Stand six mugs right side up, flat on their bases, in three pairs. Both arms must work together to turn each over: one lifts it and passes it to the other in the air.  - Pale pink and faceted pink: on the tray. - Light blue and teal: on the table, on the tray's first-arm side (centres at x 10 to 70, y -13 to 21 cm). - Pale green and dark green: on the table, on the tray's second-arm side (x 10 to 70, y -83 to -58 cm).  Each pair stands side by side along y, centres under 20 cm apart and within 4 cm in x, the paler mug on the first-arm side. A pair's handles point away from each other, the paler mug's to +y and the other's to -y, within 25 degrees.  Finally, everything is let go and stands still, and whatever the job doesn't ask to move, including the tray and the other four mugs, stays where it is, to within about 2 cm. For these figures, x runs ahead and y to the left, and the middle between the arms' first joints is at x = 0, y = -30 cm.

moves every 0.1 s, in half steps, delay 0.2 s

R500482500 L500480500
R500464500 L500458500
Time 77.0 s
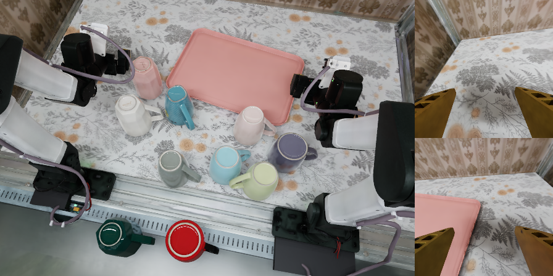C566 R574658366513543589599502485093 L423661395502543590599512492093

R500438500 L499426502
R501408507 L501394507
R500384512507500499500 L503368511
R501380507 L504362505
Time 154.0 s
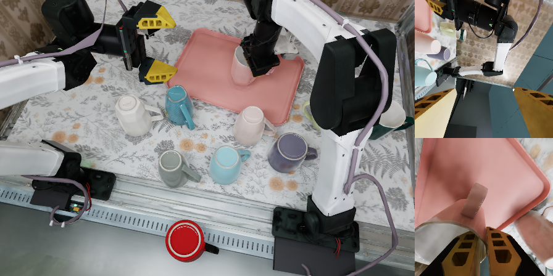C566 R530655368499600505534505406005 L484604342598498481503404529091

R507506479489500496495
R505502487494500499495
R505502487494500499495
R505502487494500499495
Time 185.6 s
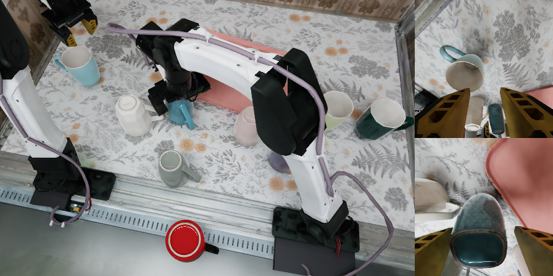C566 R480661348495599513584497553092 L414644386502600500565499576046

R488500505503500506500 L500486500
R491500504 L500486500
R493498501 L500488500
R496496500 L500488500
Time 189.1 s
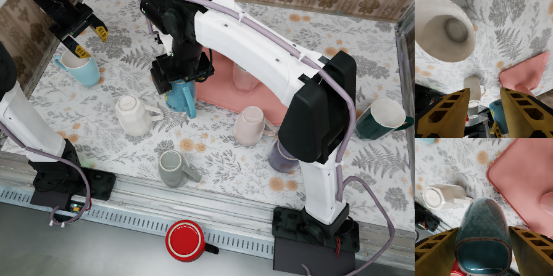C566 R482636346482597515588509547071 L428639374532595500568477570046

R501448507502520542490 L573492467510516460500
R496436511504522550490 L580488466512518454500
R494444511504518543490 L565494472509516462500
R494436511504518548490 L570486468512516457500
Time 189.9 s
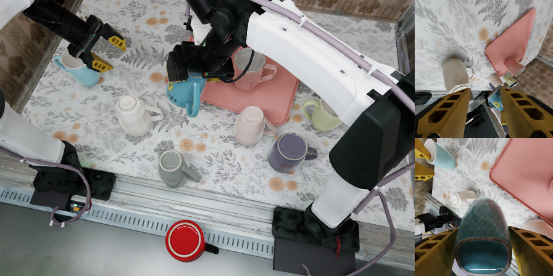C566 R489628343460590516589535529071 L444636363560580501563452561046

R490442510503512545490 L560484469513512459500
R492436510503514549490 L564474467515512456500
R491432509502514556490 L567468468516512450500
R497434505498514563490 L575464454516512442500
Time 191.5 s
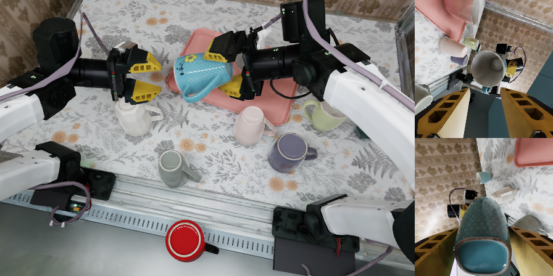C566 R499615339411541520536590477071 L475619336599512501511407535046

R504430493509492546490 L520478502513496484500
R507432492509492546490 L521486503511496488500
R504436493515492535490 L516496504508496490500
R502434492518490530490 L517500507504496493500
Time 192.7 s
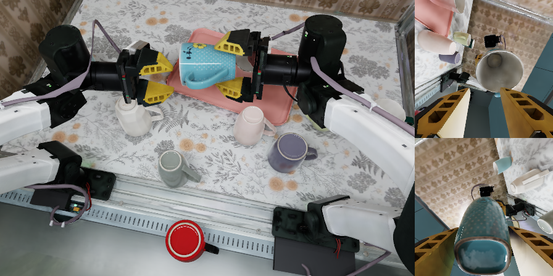C566 R501610338402512518505593463071 L482615333600504499504405531046

R505468496521496507490 L503502504505498496500
R502474496518498505490 L502498501505498496500
R501482498513498505490 L502494501505500496500
R500488500510500503490 L502492501
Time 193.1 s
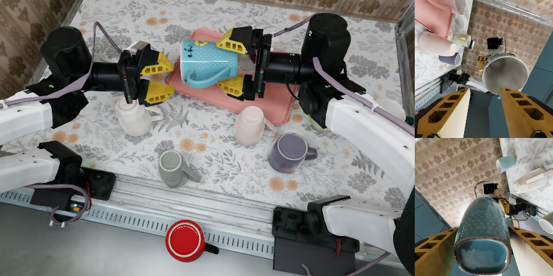C566 R502608338402510518503594467071 L482616334600503500503405531046

R499496502 L500494500
hold
R500502504
R500504504
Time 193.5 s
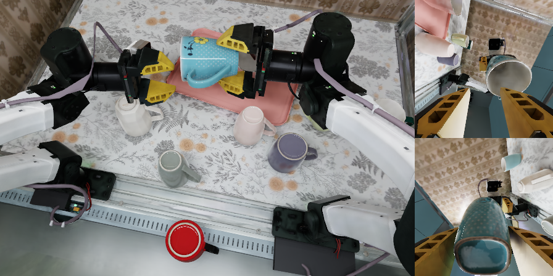C566 R502605337402506517502596473071 L482615334600501501501404529046

R500504504
R500504504
R500504504
R500504504
R500504504
R500504504
R501502503 L514496503
L530492507
L528492506
L532484513
L531472515507494495500
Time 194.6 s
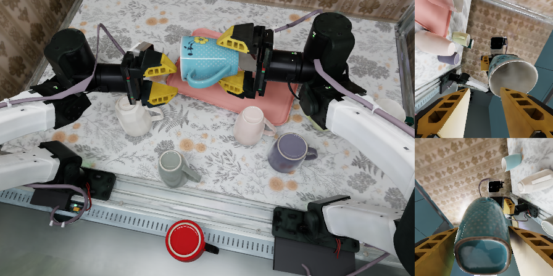C566 R502605337402506517502596474071 L483616333600502499502405530046

L532470513508496493500
L529470514508496493500
L525472516507496495500
L526470514508496493500
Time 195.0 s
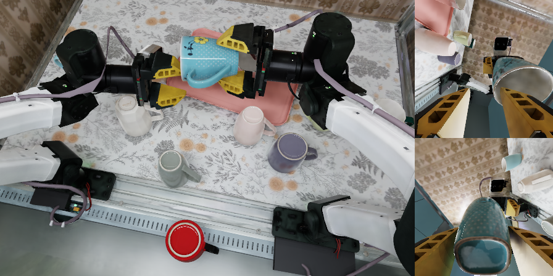C566 R502605337402506517502596474071 L488618333600504498504405532046

L521470512508496493500
L521472512508496493500
L521472512507496495500
L524472511507496495500
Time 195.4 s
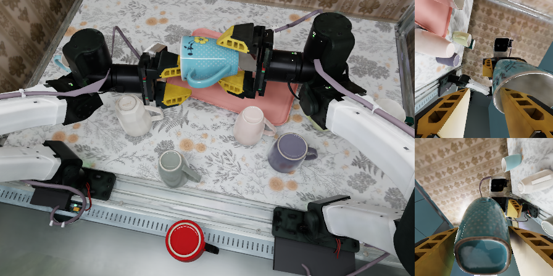C566 R502605337402506517502596474071 L491618333600504499504405532046

L519474511507498495500
L514476512507498495500
L509476512507498495500
L509474512508498493500
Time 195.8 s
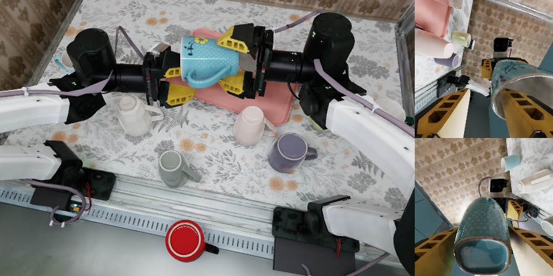C566 R502605337402507517502596473071 L493617333600504499504405532046

L508472511508498493500
L508472511508498493500
L507476508506498494500
L504486505505498496500
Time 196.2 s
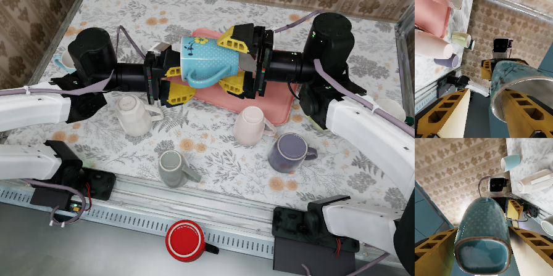C566 R502605337402507517502596473071 L493617334600504499504405532046

L504496502
hold
hold
L500502500499500502460
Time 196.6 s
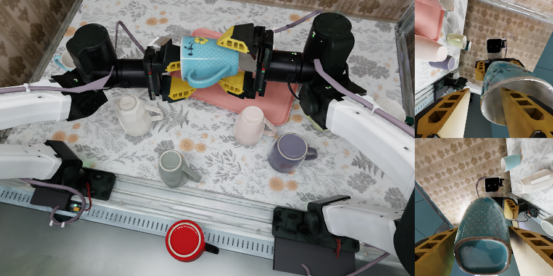C566 R502605337402507517502596473071 L494614335600501501501404529046

L500502500499500502460
L500502500499500502475
L498500499502500501494
L498498499503500499495
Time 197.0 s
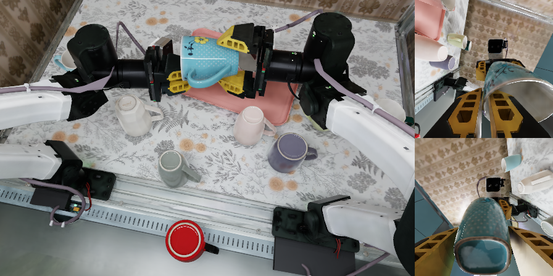C566 R502605337402506517502597474071 L494614335600502501501405530006

L499498497503502499495
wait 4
R500502500496500500523
R500502500496500500523
R498502499497500501521
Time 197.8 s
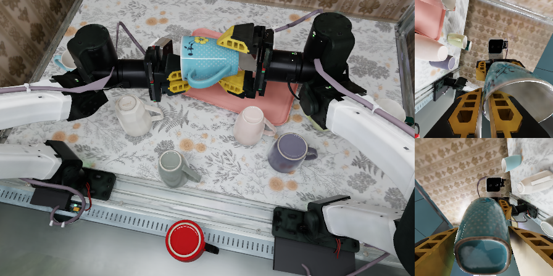C566 R502605337402506517502597474071 L494614335600502501501405530006

L500496500
L500494500
L500494500
L500494500
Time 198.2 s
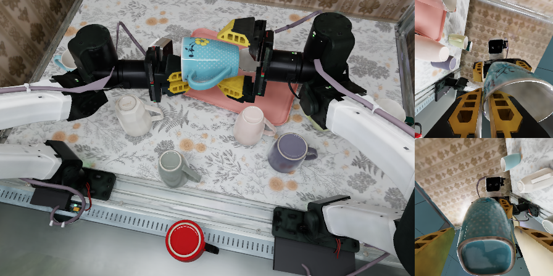C566 R502605337402506517501596471092 L494615335600503501502404529006

L500494500
R516502500 L479494500
R534502500 L460494499
R548504499505500496500 L448500515494494503495
R552508492505496491500 L445508525488488509495
R533518481506492485500 L465528540476482519495
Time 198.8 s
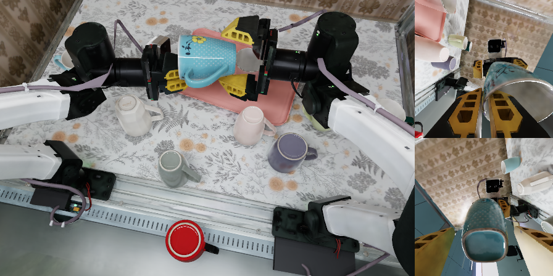C566 R505605339402506520501596472092 L492614336600502502501404528006

R513520480507488479500 L482542554467478527495
R499530477509486471500 L491542563465472531495
R496538477509488466500 L490538577467468532495
R497554480508488461500 L484546580467464535495
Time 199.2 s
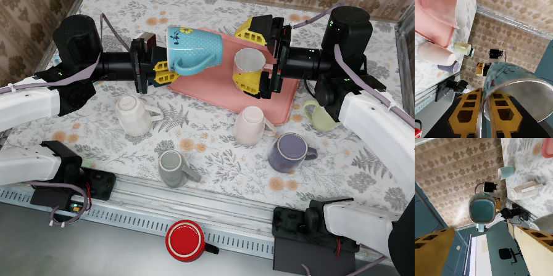C566 R510606340403513521508597478092 L486616342599509509505407537006

R498568483505490457500 L476554578466462536495
R500574484504490455500 L470558568467464539495
R503574481505490453500 L465558563467466539495
R506568481505488453500 L459556558469466540495
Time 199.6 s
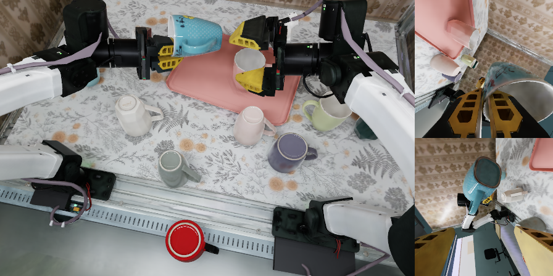C566 R510608340405525520523597489092 L486619353595523521510414550006

R506564481505486453500 L454556550468468542495
R509562480505484453500 L447556542470470543495
R512562479504484455500 L442556535469470545495
R514560478503482454500 L437554527469472545495
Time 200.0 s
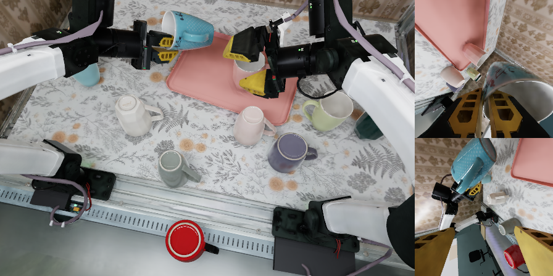C566 R510616339413545519546589499092 L481627364583545532515426566006

R516558479503482454500 L432554520466474545495
R516554479503480454500 L427552513466476545495
R517552477503480454500 L425552504465476547495
R520550477500480454500 L420550493462478548495
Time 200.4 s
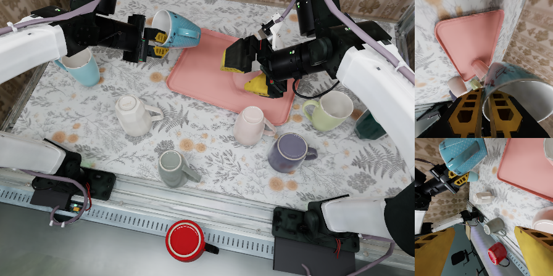C566 R512622339423562518564577509092 L473632370568564535518438577006

R522548476498480453500 L416546486462480550495
R524548477498478453500 L411542479462480550495
R527546476496478452500 L406540472459482550495
R530546475495476454500 L403536461458484552495
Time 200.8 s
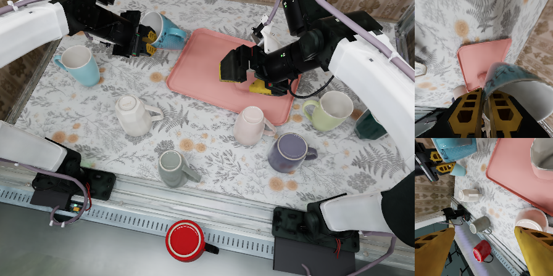C566 R513626339435574517576563518092 L466636373553578533519451585006

R530542473494476453500 L400532454455484553495
R531540472494476453500 L397524446452486554495
R532538470492474452500 L395518438452488554495
R535538469489474453500 L396524432451490553495
